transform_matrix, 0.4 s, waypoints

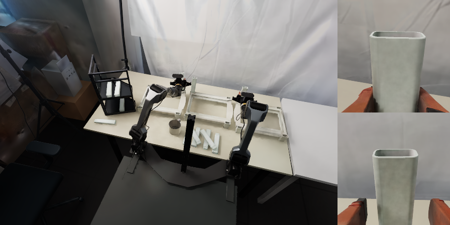R 524 -327 156, 100 1 -10, 1 -100 -2, 57. L 577 143 155, 98 -3 -22, 1 -99 17, 34. Camera -542 -38 1048, 64 17 -75, 25 -97 0
right matrix: 0.098 0.012 0.995 0.524 -0.018 -1.000 0.014 -0.327 0.995 -0.019 -0.098 0.156; gripper: 0.057
left matrix: 0.220 0.012 0.975 0.577 0.164 -0.986 -0.025 0.143 0.961 0.166 -0.219 0.155; gripper: 0.034

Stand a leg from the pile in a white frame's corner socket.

right matrix: 0.329 0.077 0.941 0.442 0.033 -0.997 0.070 -0.286 0.944 0.008 -0.330 0.143; gripper: 0.058
left matrix: 0.092 0.017 0.996 0.551 0.019 -1.000 0.016 0.119 0.996 0.018 -0.093 0.135; gripper: 0.000
